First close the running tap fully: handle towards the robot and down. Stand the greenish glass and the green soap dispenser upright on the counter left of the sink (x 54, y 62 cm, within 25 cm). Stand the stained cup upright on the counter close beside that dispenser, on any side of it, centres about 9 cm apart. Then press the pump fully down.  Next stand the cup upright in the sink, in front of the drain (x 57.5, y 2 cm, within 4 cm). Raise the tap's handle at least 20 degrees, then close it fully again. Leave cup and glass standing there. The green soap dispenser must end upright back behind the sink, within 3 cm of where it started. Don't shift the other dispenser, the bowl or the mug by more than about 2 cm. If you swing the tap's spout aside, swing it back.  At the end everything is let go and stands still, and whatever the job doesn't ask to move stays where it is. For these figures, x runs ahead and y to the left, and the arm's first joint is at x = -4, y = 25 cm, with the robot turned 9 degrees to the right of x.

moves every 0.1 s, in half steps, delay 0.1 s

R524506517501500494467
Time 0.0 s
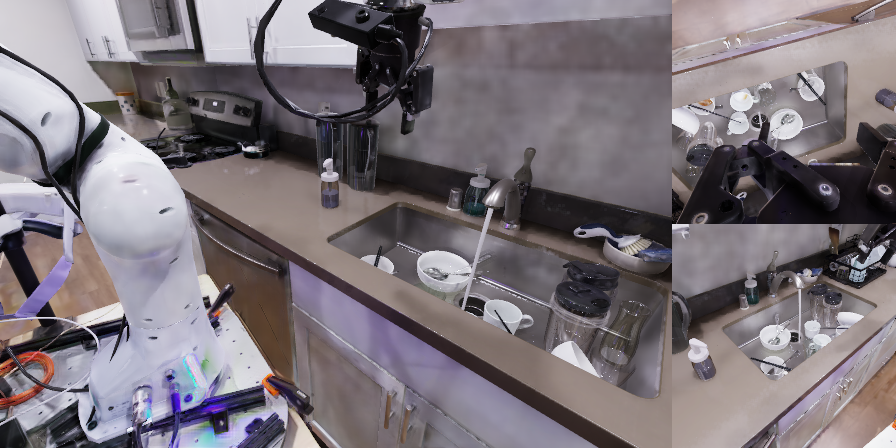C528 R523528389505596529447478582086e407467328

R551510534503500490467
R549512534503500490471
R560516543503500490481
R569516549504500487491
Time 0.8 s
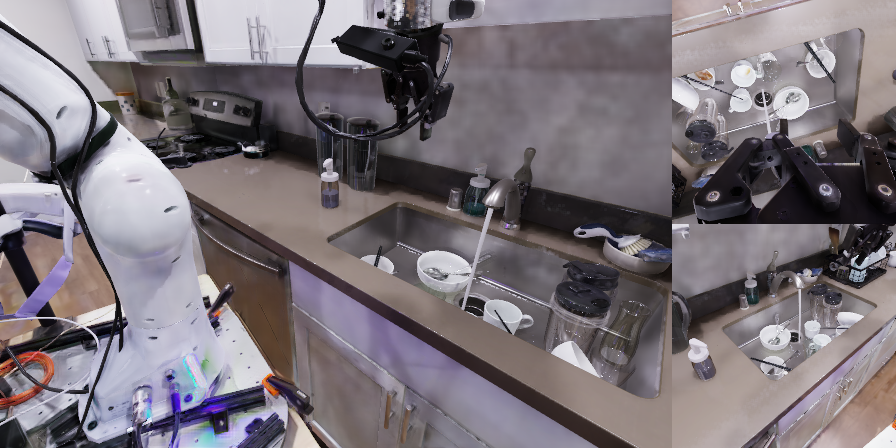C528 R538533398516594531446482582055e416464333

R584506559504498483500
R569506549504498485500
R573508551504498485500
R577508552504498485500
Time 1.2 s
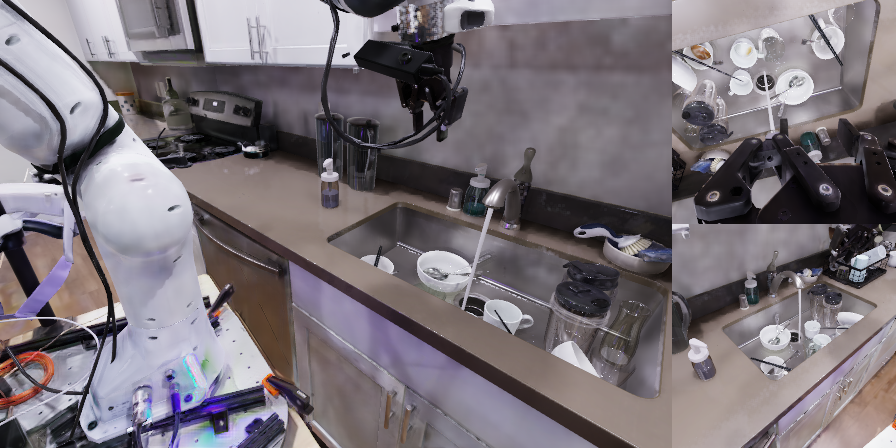C528 R548535405523592532445485582055e423462337

R586508557504498483500
R571506549504498487500
R575508551504498487500
R579508552504498485500
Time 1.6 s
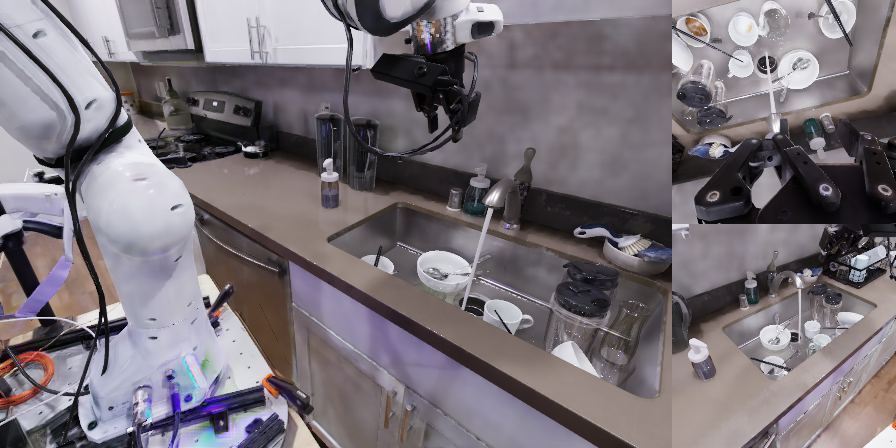C528 R558537412530589534445487582055e431460343

R588508557504498483500
R573508547502498488500
R577510550502498488500
R581510552504498487500
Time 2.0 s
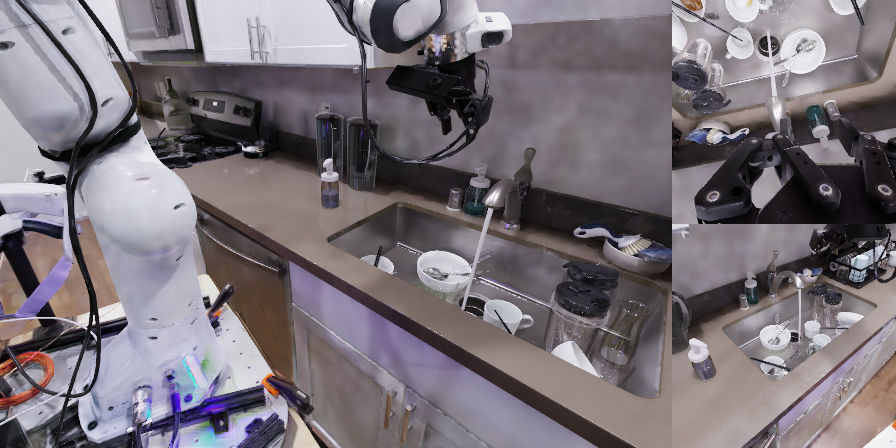C528 R567539418535587535444490582055e438460349

R590510557504500485500
R575508547502500488500
R579510548502498488500
R583508552504498485500
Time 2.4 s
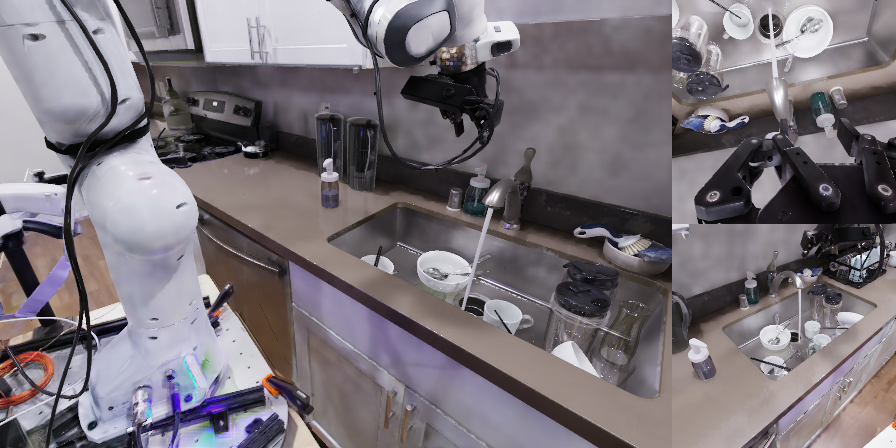C528 R576542425540584536444492583055e446461356

R592508556504498485500
R577508546502498488500
R581510548502498488500
R585510551502498486500
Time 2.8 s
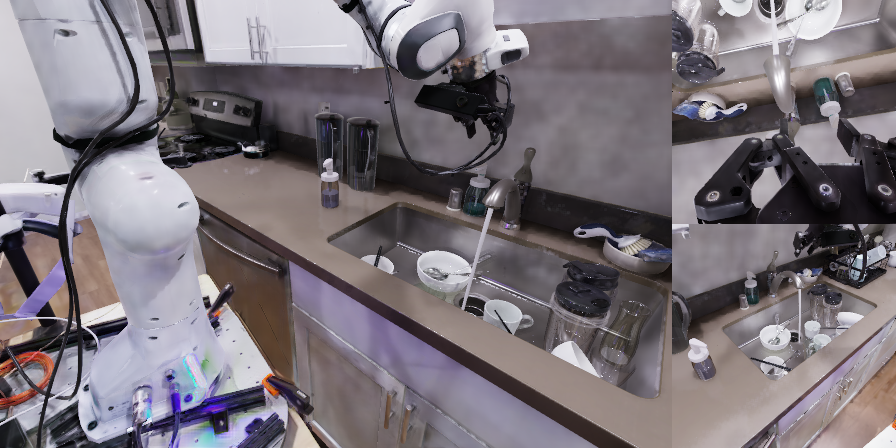C528 R586544431545581537444493582055e454464363

R592510558502500486500
R577508548502500488500
R580510554502498488500
R584510556502498486500
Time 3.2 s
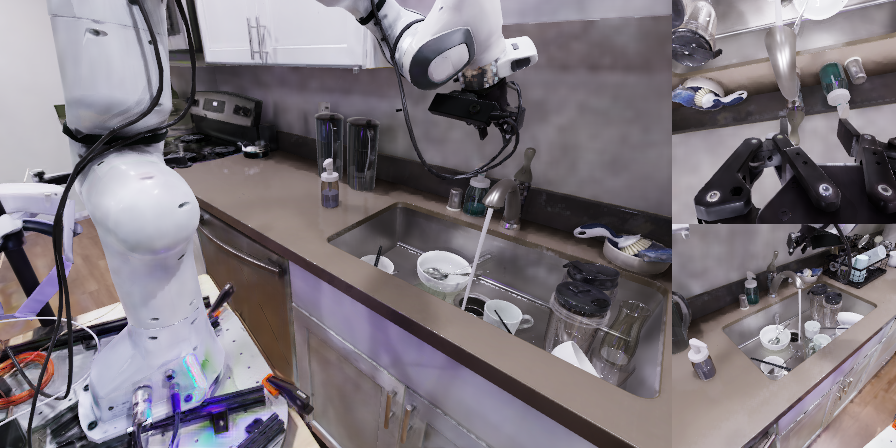C528 R596546438549579538444495583055e461468370

R593510560504498485500
R579508548502498488500
R583510550502498488500
R587510549504500487500
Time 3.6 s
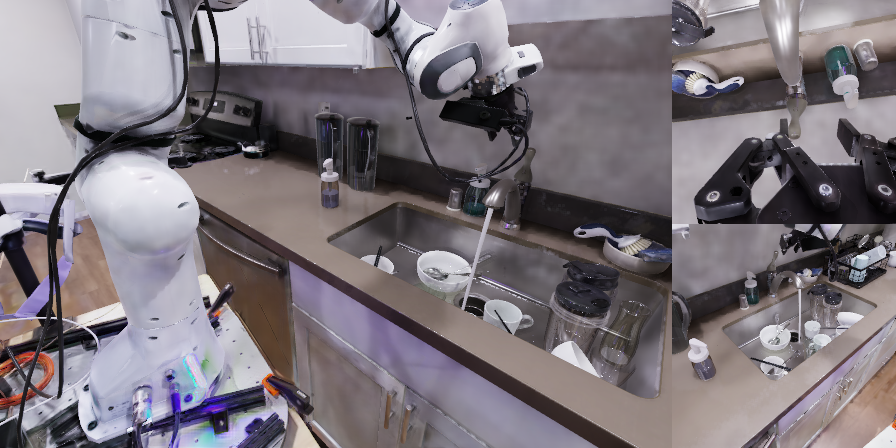C528 R605548445553576539444497583055e468473376

R596510556504500485500
R581508546504498487500
R583518548504498487500
R583524548505498489500
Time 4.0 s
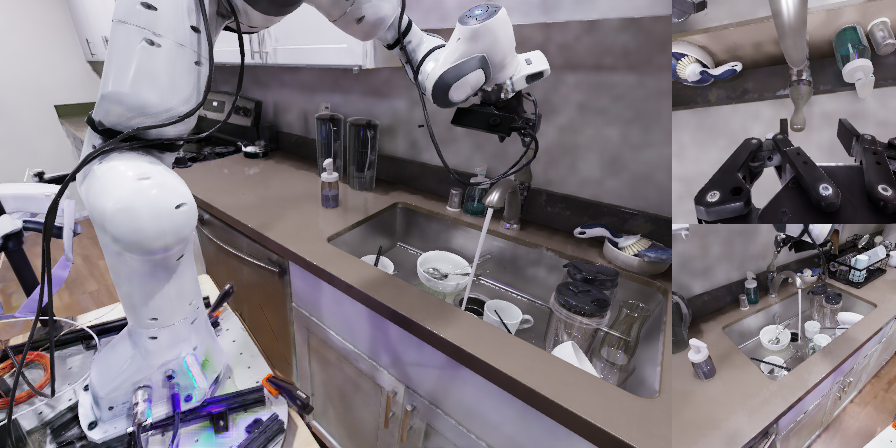C528 R616551452556573539444499583055e477481383

R583526548503498490500
R576524544503500490500
R568524540503500492500
R557522533503500494500
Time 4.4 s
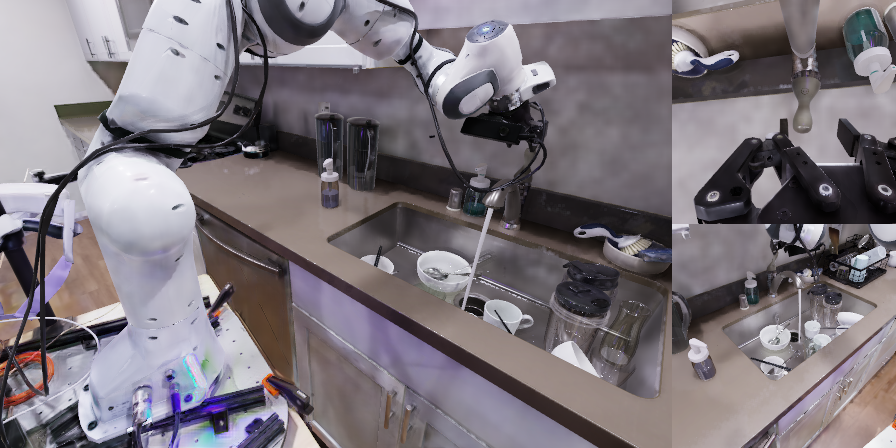C528 R623555457558571539443501582055e482488386

R548520528
R541516523
R535512520
R530508516
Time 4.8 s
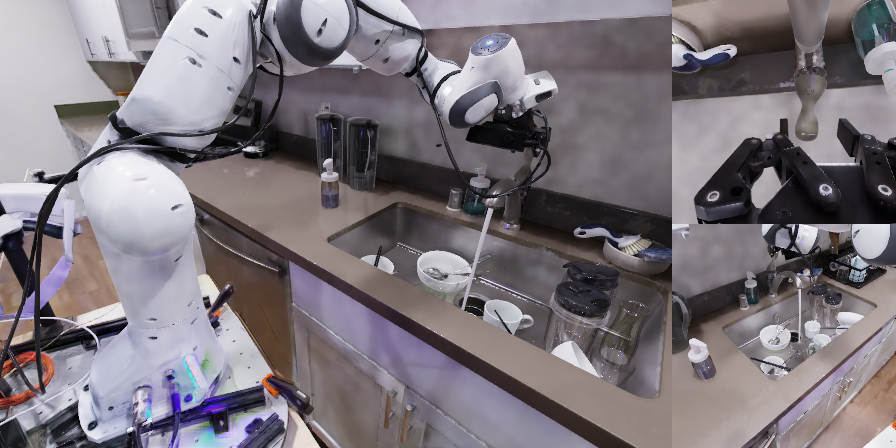C528 R628559459559570539443502582055e486494389

R528508516
R526508515
R524508515
R520506514
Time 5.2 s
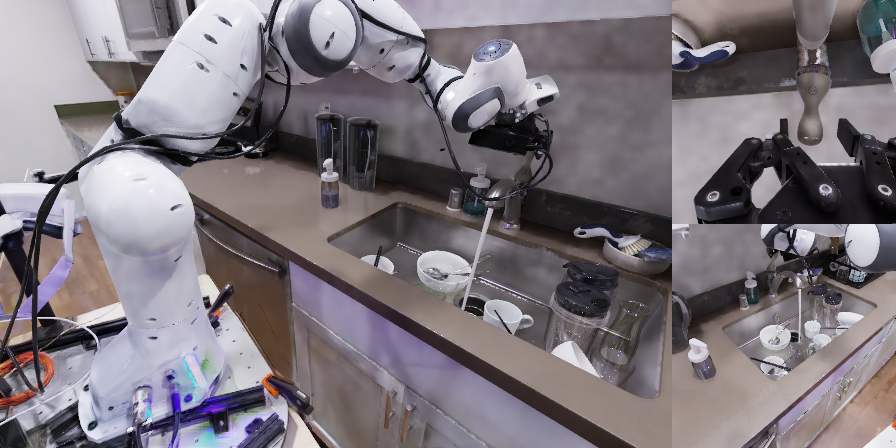C528 R630561461560570539443502582055e488497390

R515502510
R511500509
R509498505
R507498505
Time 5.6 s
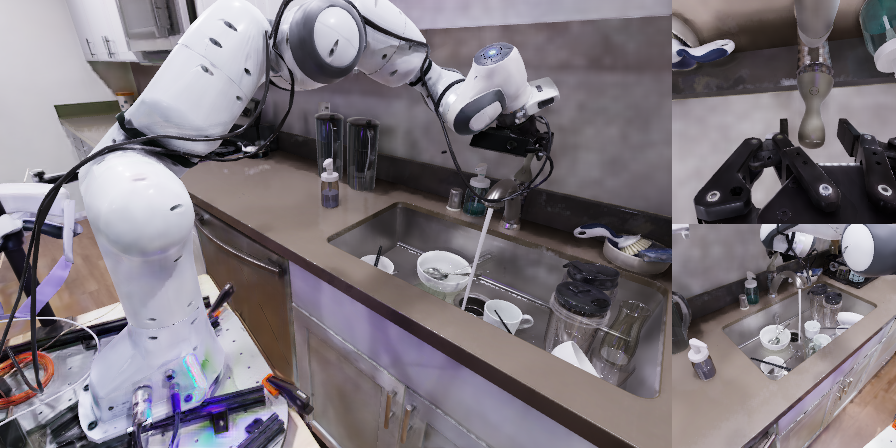C528 R631562461560569539444502583055e489499391

R507498505
R506498503
R504500501
hold
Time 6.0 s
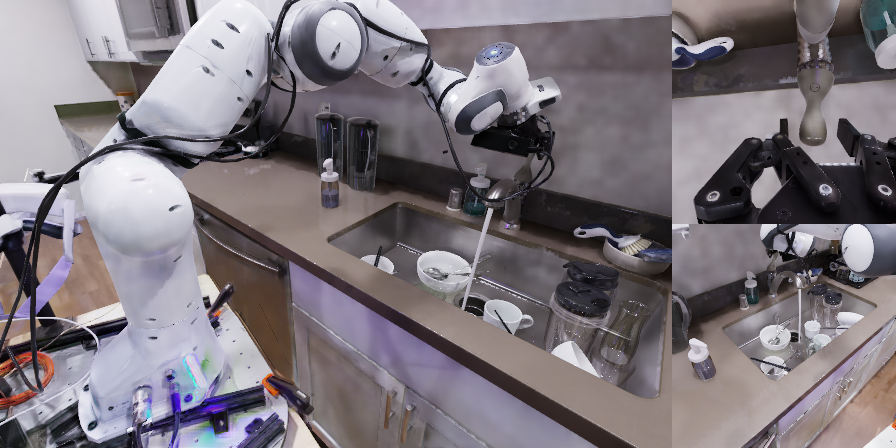C528 R632561462560569540444501583055e490500390

hold
hold
hold
hold
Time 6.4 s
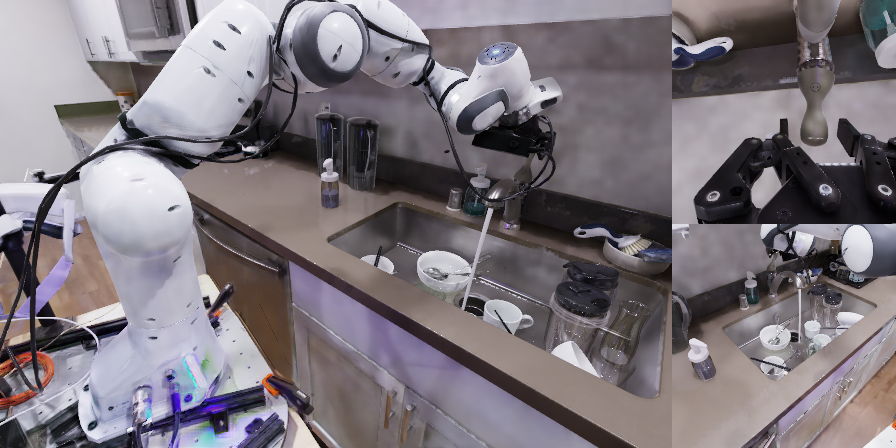C528 R632561462560569541443500583055e490500390

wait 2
R498500500500500500460
R498500500500500500460
R498500500500500500460
R498500500500500500460
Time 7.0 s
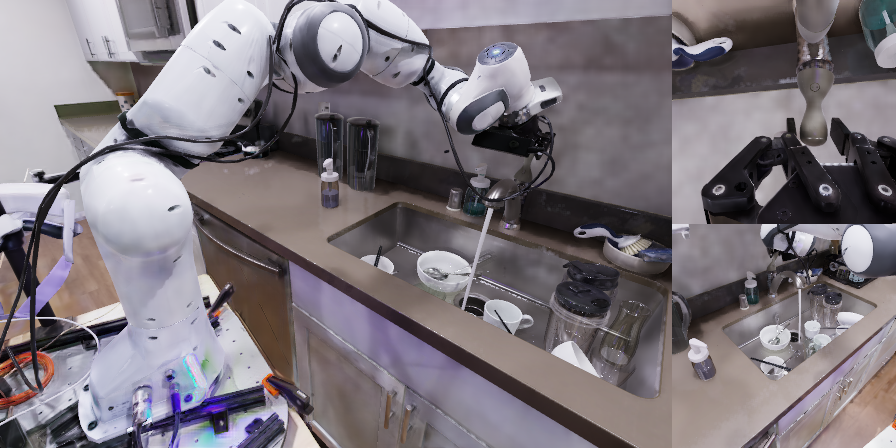C528 R632561462560569541444500583031e490500390

R498500500500500500469
R498500500500500500473
R498500500500500500473
R498500500500500500473
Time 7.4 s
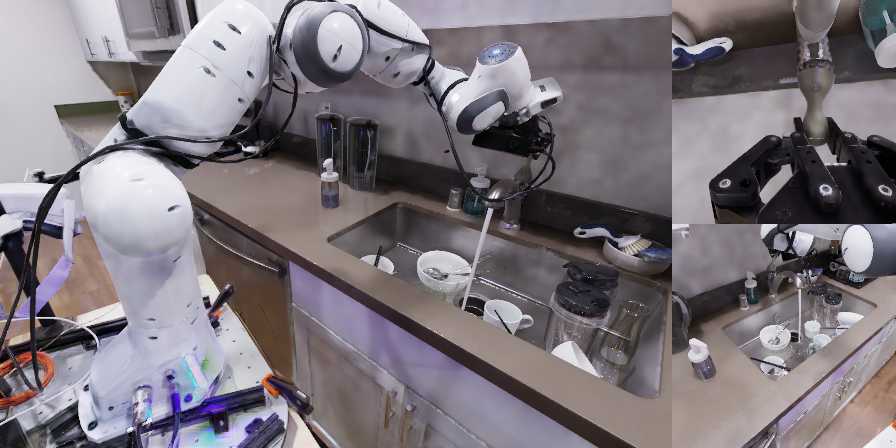C528 R632561462560569541444500583027e490500390

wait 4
R487510492
R477518481
R468530472
R459540465
R452550460
R448560456493498507490
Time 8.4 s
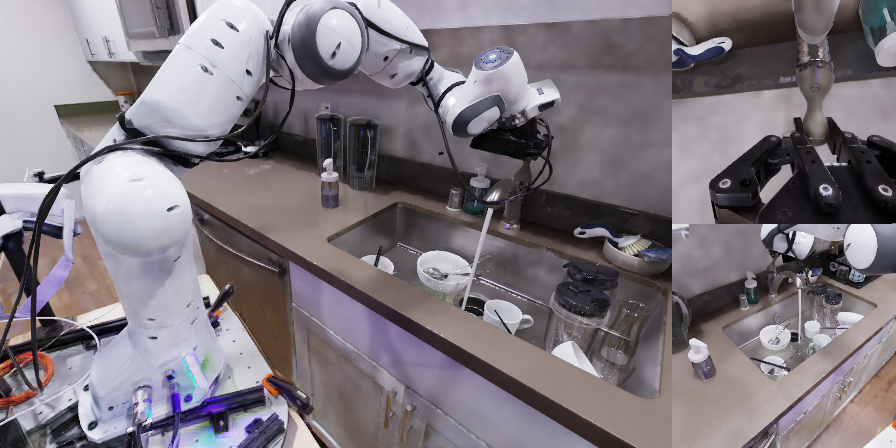C528 R631562461562566542445499583027e489498389

R450558458491496507490
R452562458487494510490
R454564460487494510490
R456566459487494510490
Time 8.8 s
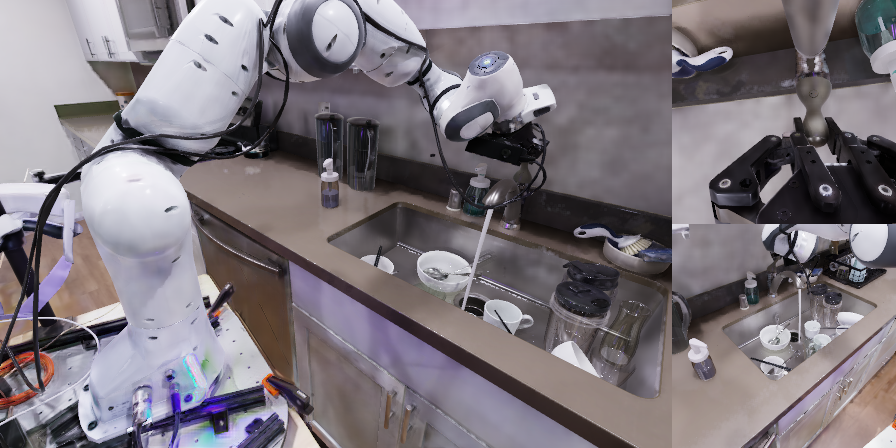C528 R628564459561567542446497584027e488496388

R461562463487494508490
R463562463487494508490
R465562462487494508490
R467564462487494508490
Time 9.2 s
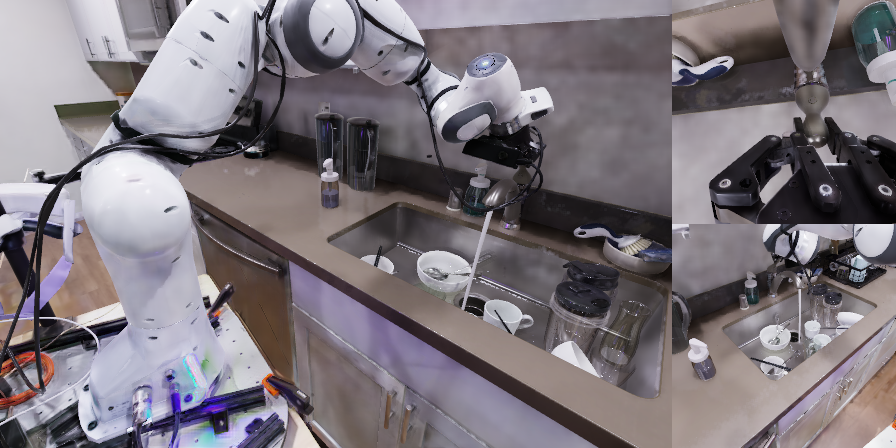C528 R626566458560569541446497584027e487494387

R467564462487494508490
R467564462487494508490
R471560463487494506490
R471560463487494506490
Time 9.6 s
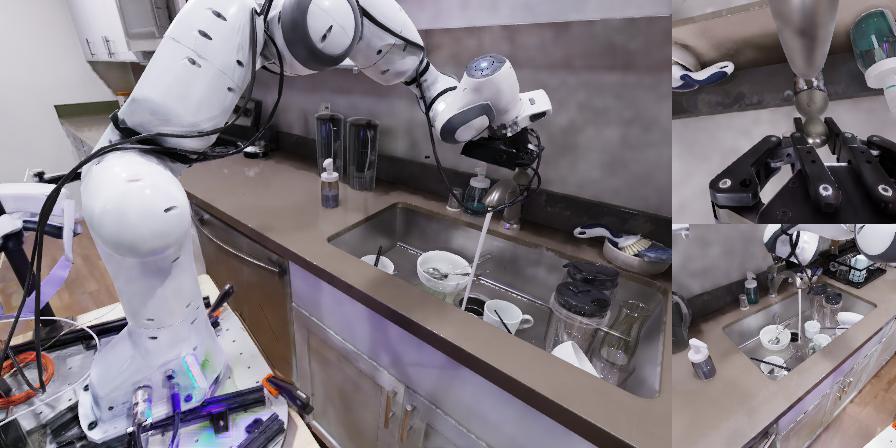C528 R625567457559569541445497584027e487493387

R471560463487494506490
R471560463487494506490
R471560463487494506490
R471560463487494506490
R471560463487494506490
R471560463487494506490
R485530482487494506490
R498502500487494506490
R482480488487494508528
R465458476489496506528
R444446461489500506528
R424442443489504509519
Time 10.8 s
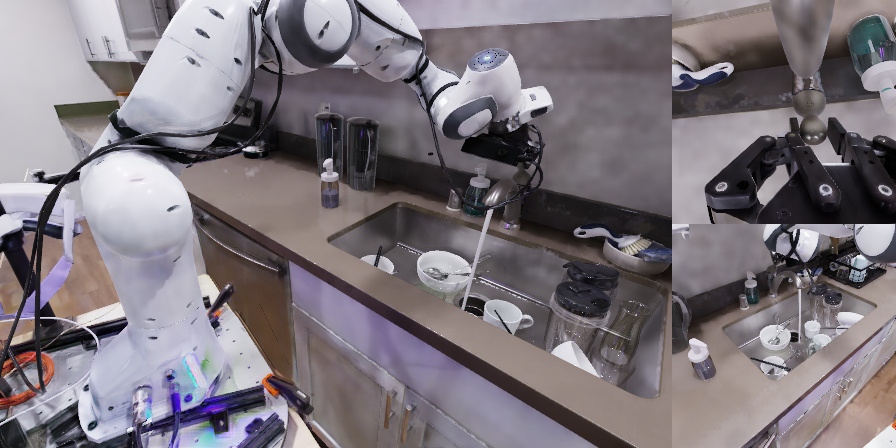C528 R623563457557572540444499583044e484491387

R408448431488508514510
R423466439489508511500
R419478434488512514481
R412488431484514516481
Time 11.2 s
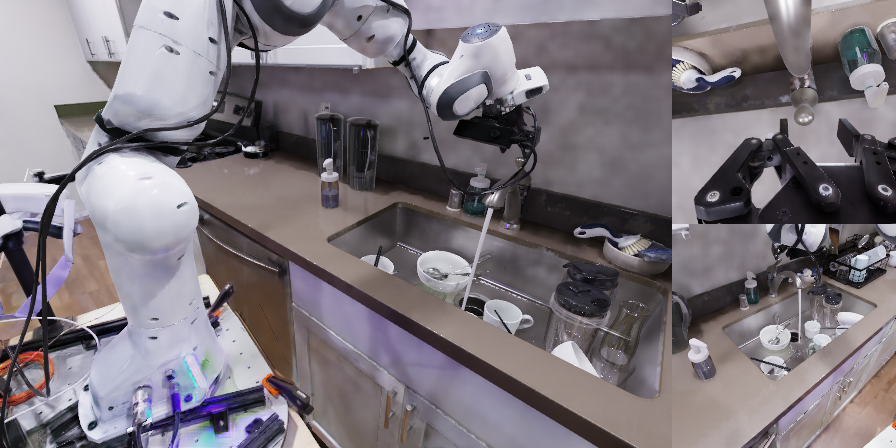C528 R615556451555576536446499584051e476482385

R406492426482516518485
R421492440486514516495
R417492438488514516500
R413494435486516518500
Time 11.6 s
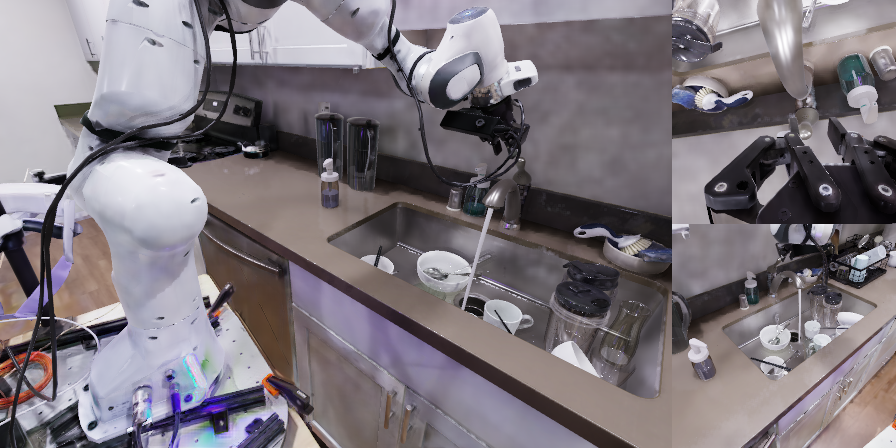C528 R605556445551582526452501588036e469476382

R406494428485518520500
R424492443488514516500
R422502446488516518500
R418516446485518520500
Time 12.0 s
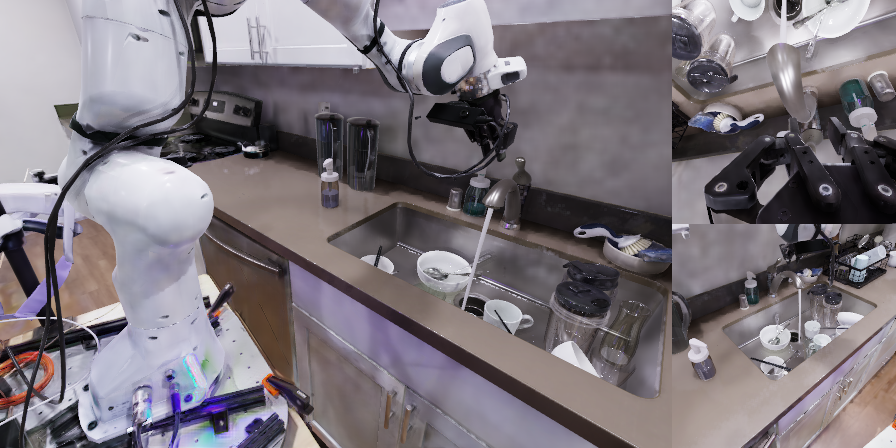C528 R593556437543589516460503592036e462471378

R421522448485520520500
R422536456485522522500
R426550461485522524500
R435552466485520522500
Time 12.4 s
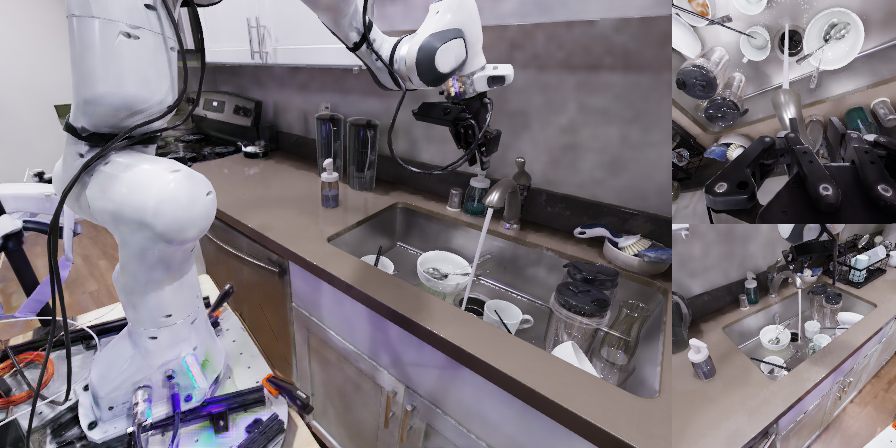C528 R583562433533594507468505595036e460469377

R446562473485520520500
R457570477485520520500
R463580483485522520500
R480560488488516514500
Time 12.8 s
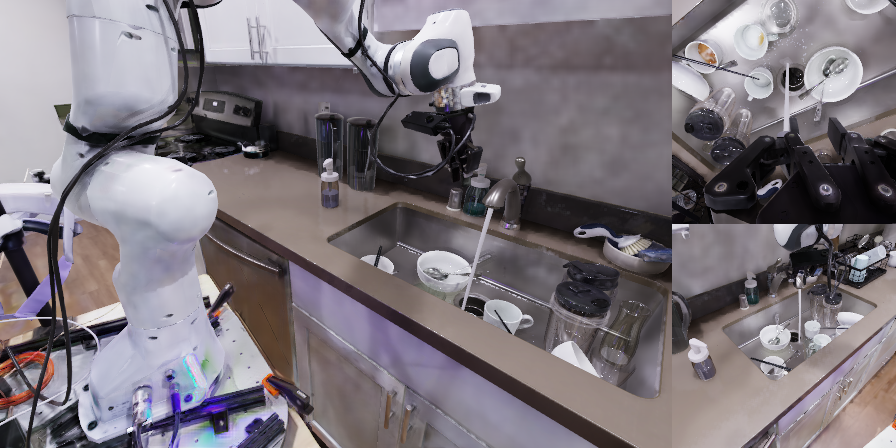C528 R574572430521598498476507597036e460470379

R485564496490516513500
R484566498490516513500
R480576501488518518500
R490558501491514511500
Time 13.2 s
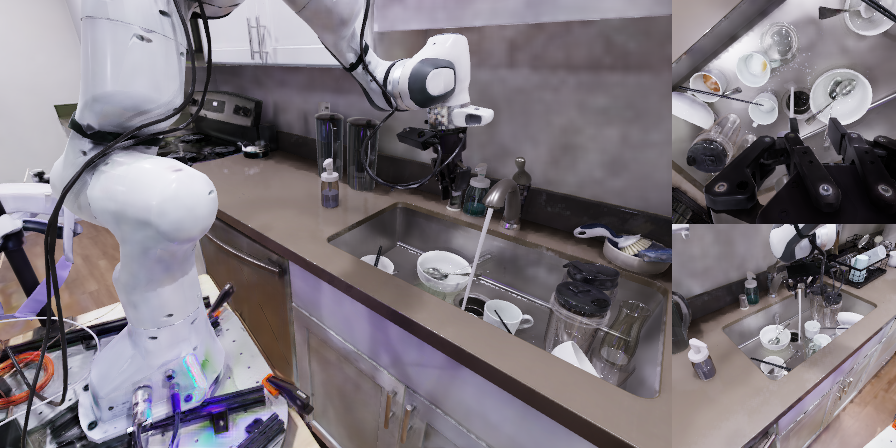C528 R569583429512599493482510598036e462473383

R492562499491514509500
R491566493493512509500
R484576488493514511500
R492558489495510507500
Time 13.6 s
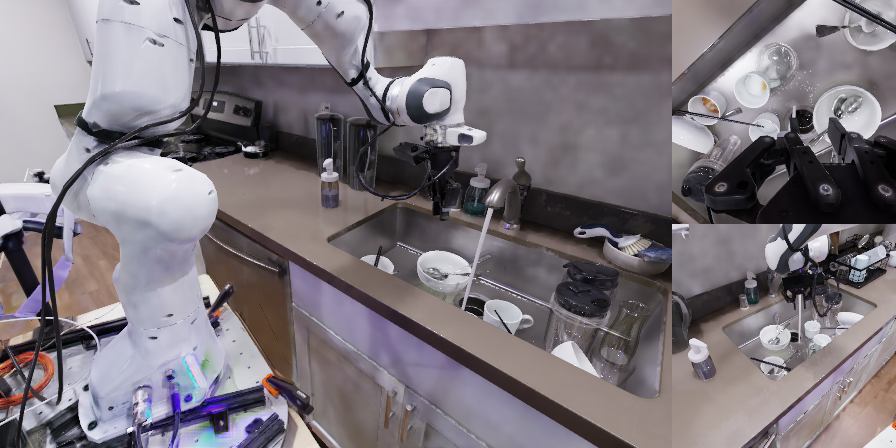C528 R565594429506599489486512598036e464477388

R489562481495508505500
R485564480496506503500
R483566478498506500500
R487560479500506498500
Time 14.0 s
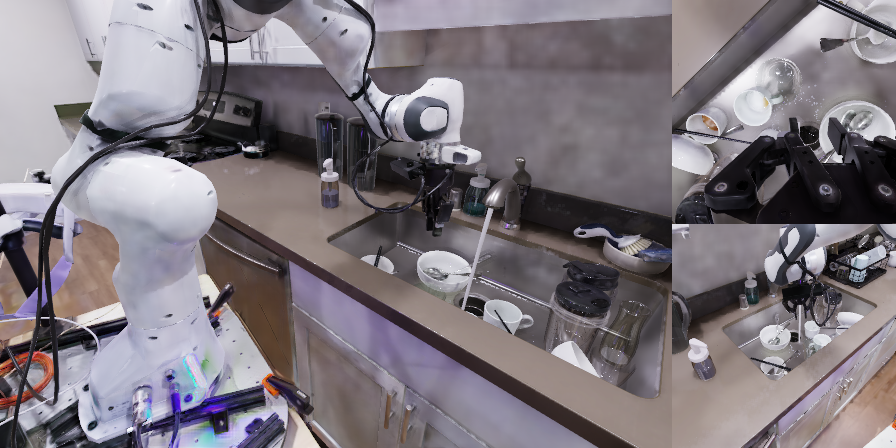C528 R561603427501599485488515598036e466479391

R492554483502506498500
R494544485503504496500
R498536486503504496500
R500530488503502496500
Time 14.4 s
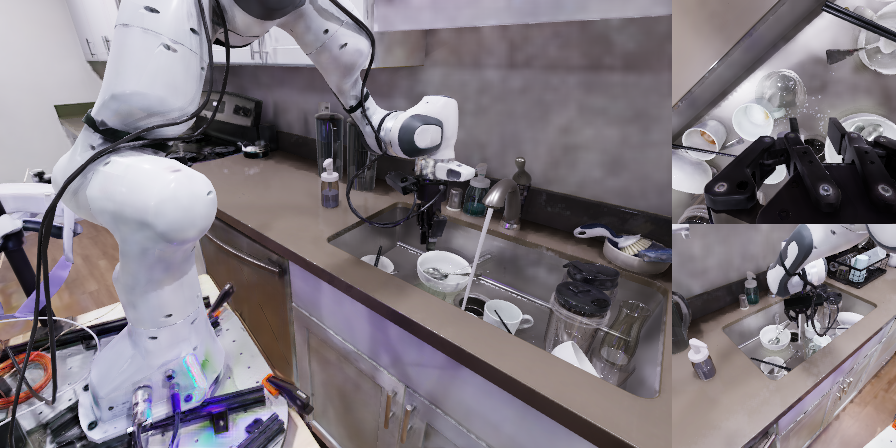C528 R558611425500599485489515598036e467481392

R503524490
R505522491
R505520493
R505520493
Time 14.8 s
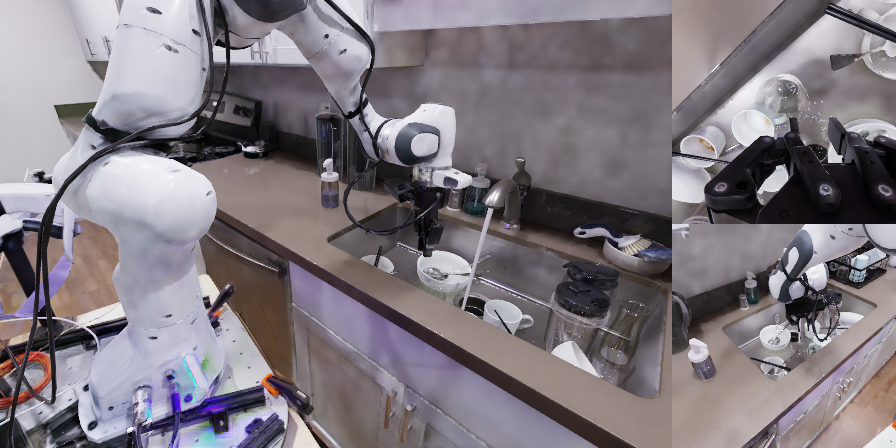C528 R557614424500599485490515598036e468481393

R505520491
R507516493
R509510495
R510506497
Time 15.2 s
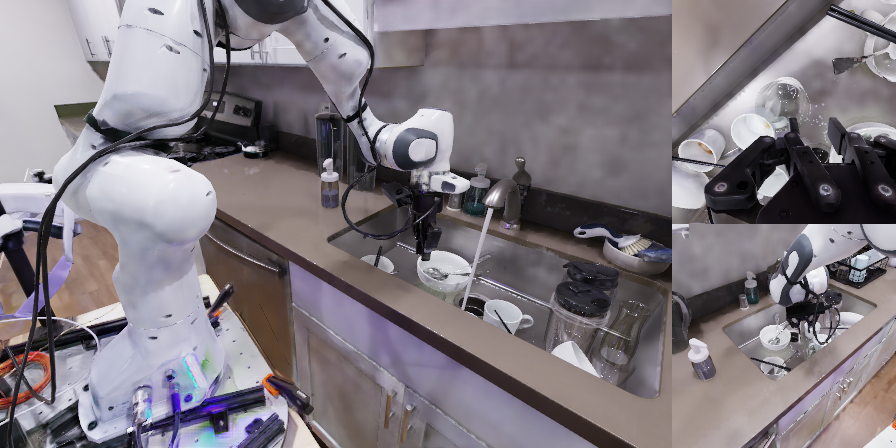C528 R556616423500599485490515598036e468482393

R512504496
R512502496
R510502497
R506502497
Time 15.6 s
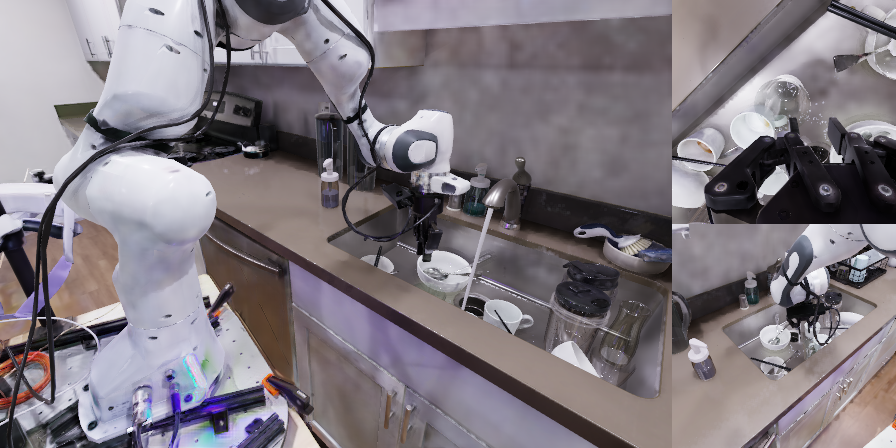C528 R557617423501599486490514599036e468482393

hold
hold
hold
hold
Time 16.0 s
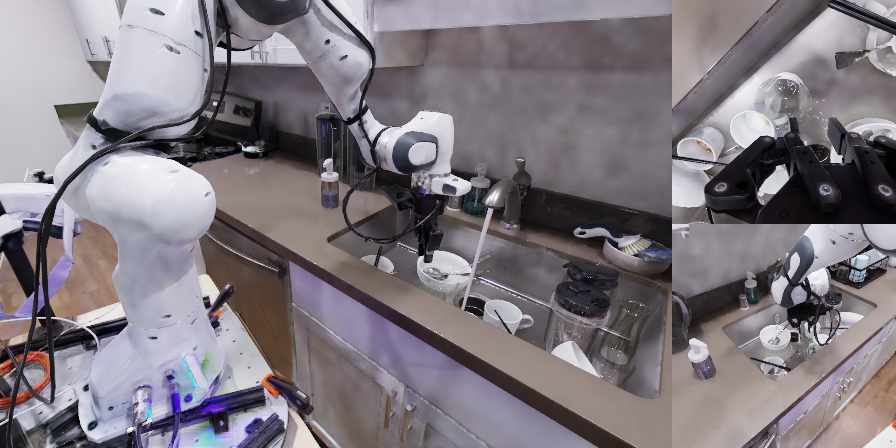C528 R557617423502599487490513599036e469482393

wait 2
R500528500
R501558504498502500500
R501556504
R504576503
R509586505
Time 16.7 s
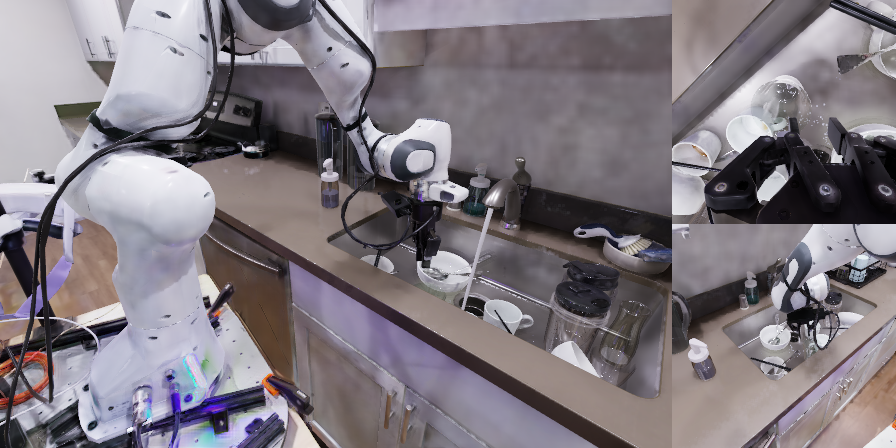C528 R556623423502599486490514598036e471485395

R511576507
R512578502
R516578502
R516572502
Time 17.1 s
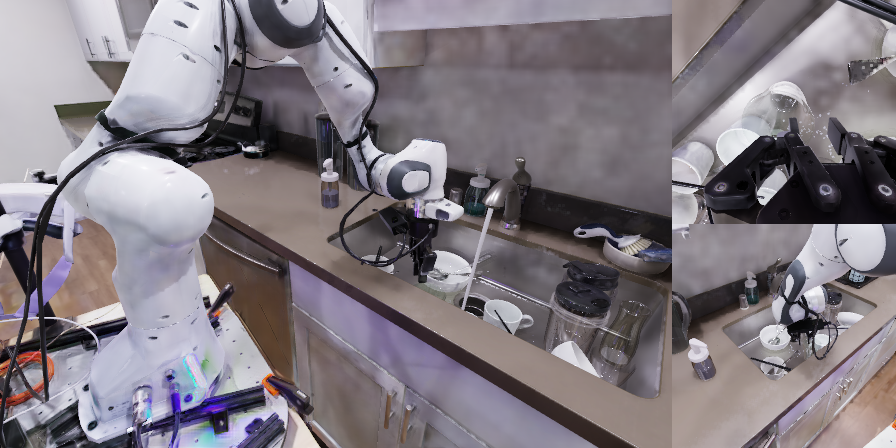C528 R556635422501599486490514599036e474490398

R516564502
R517544504
R515526506
R515512510
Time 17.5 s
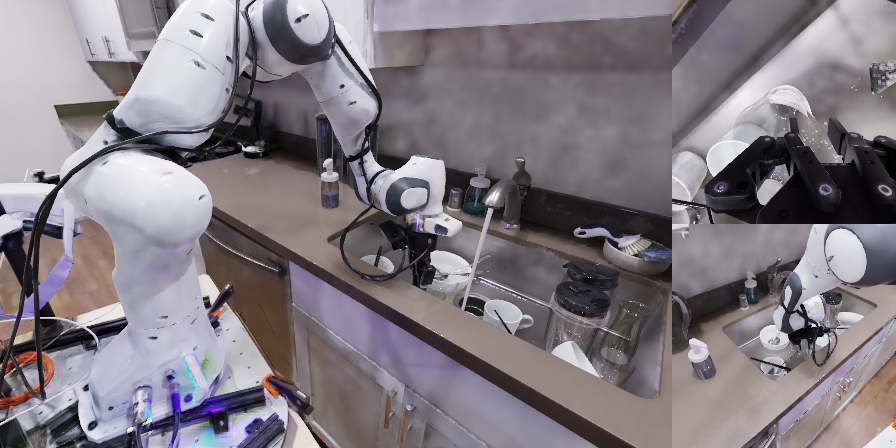C528 R556642421502599485491515598036e477495400

R513504510
R511504511502500500464
R509504509500500500464
R507506505500500502467
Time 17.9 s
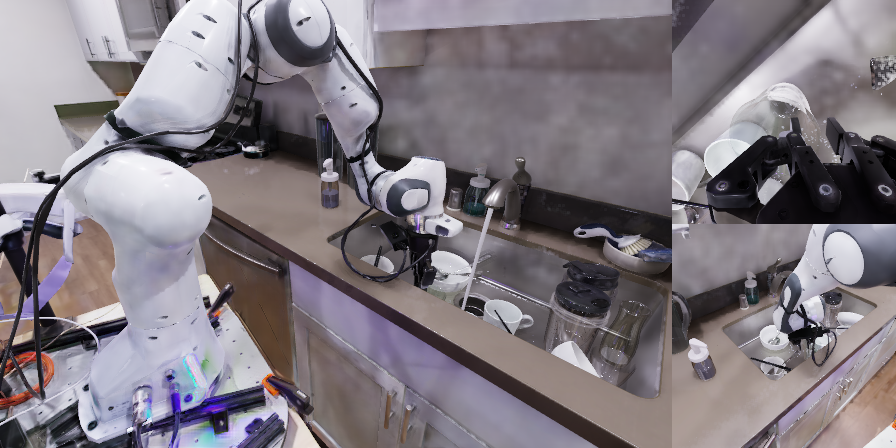C528 R557642422502599486490514599023e477496401

R504506503500500502477
R502504500500500502487
R498506498498500502493
R494506499498500502493
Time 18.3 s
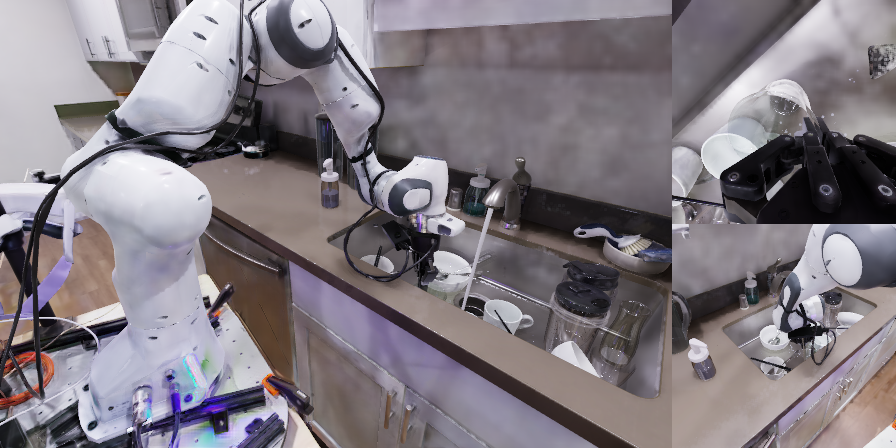C528 R559642422503599487490514599007e478496401

R494506499498500502493
R494506499
R494506499
R494506499
R494506499
R492482501
R493456505
R491416509
R491376509
R491352505
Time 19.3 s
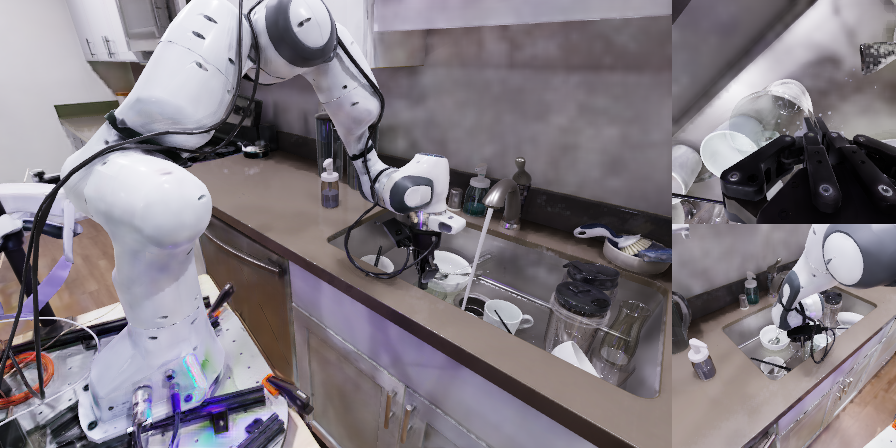C528 R559636425502599487490513599006e476493399

R488342498
R485378490
R482418484
R477454479496504501494
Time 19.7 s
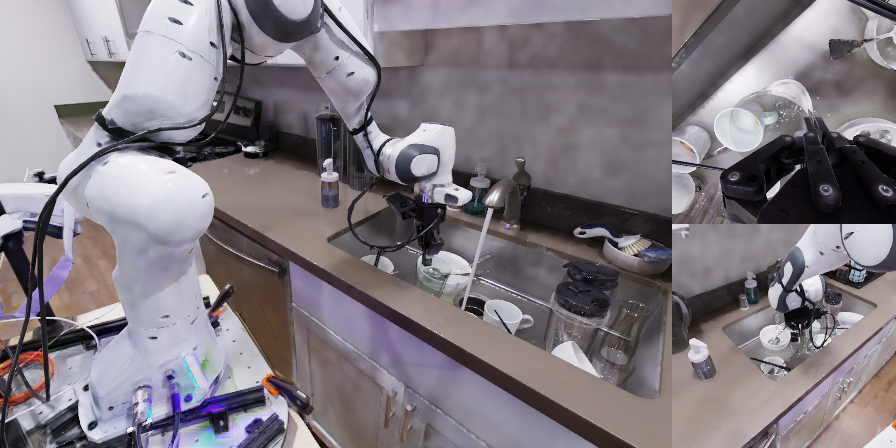C528 R560621427502599488489512599006e472487396

R477474477494504499494
R479478479494504499494
R484476482494504499494
R486474488
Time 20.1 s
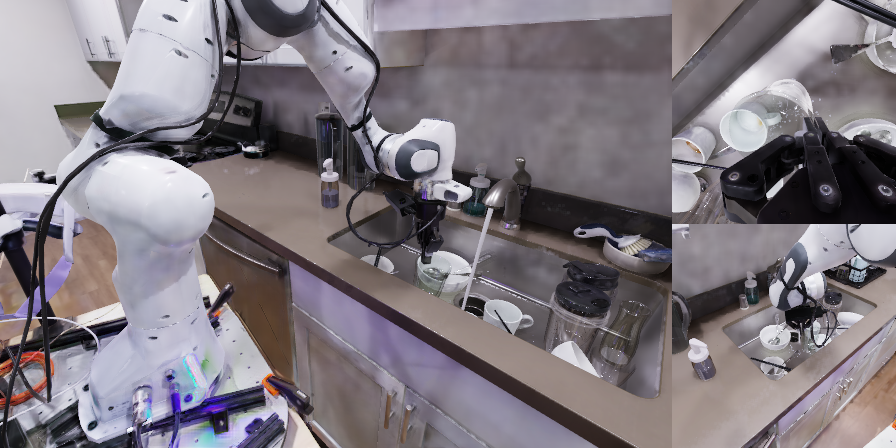C528 R559621425501599486490514599006e471485395

R489476493
R493482495
R496492497
hold
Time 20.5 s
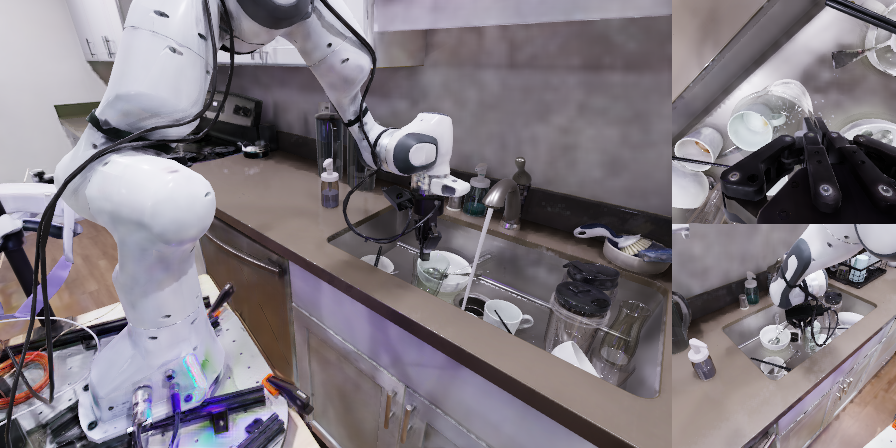C528 R557617424501599486491514599006e469483394

R502504500
R504506501
R504504503
R504504503
R504504503
R504504503
R506504503
R506504503
R506504503
R506504503
R506504503
R504502503
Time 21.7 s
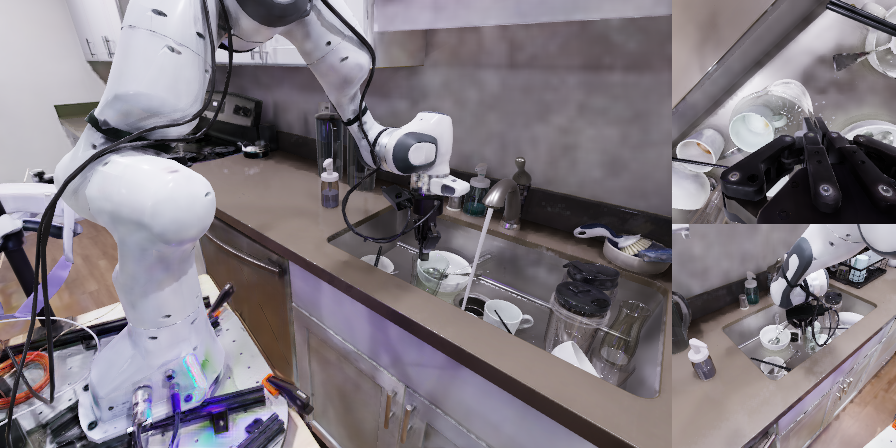C528 R557618424501599485491515599006e469483394

R504502503
hold
hold
hold
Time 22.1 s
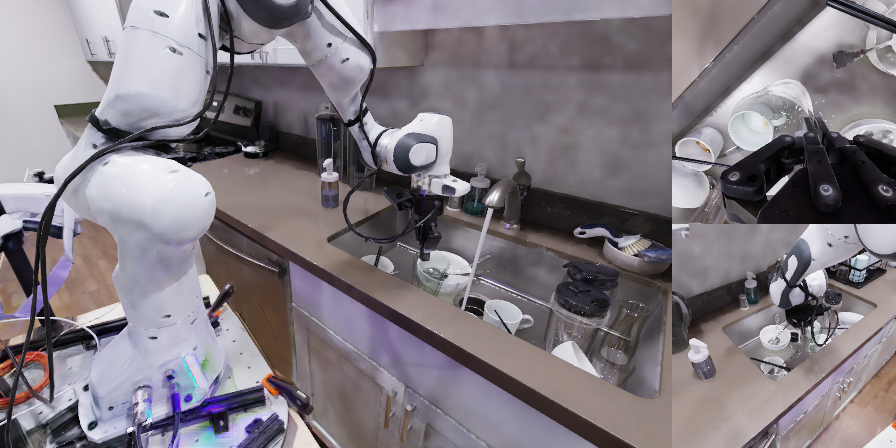C528 R558618424501599485491515598006e469483394

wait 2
R488470504502496500494
R479442507502492500494
R463400513500488500494
R446364515502484502494
R434340517502484502494
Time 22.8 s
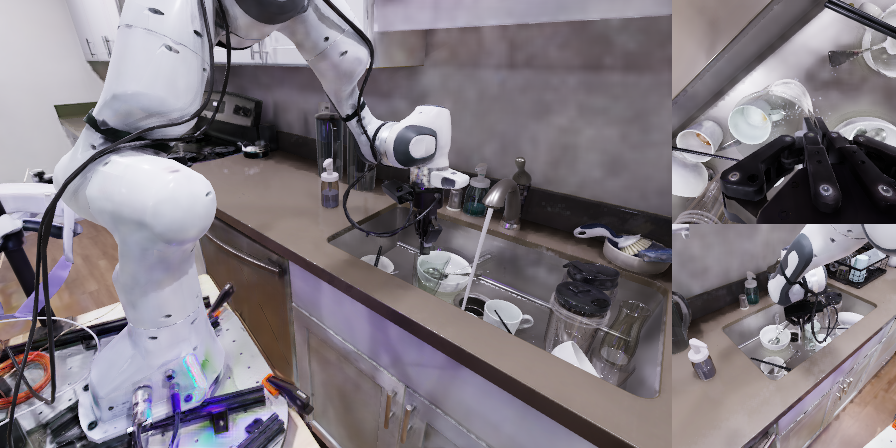C528 R557610427503599484485516598006e466479391

R423334512504484501494
R411342514504482503494
R401354517503482504494
R389376531503480504494
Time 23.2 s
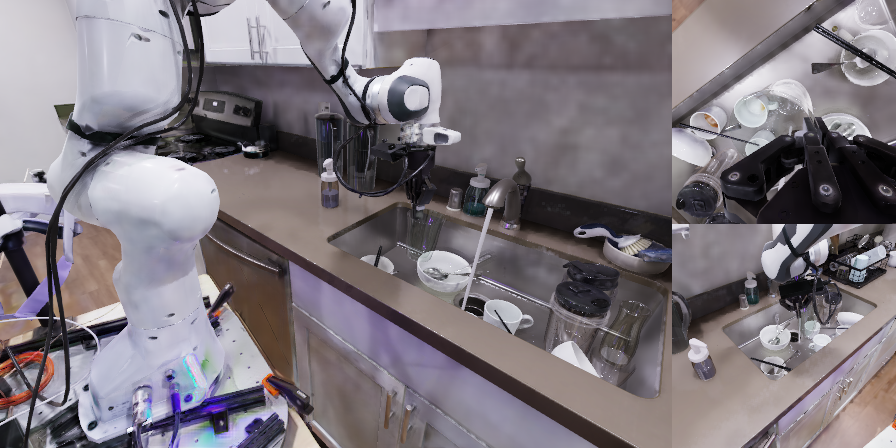C528 R548583432504599485475516596006e456469379

R381392544502480502494
R383422550502482502494
R392446551502484502494
R401464545502486502494
